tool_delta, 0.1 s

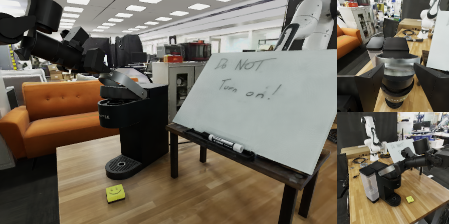R -209 35 598, 54 38 75, 82 -1 -58, 48. Camera 416, 0 28 96, 100 1 0

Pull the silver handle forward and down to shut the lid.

R487500497500499500458
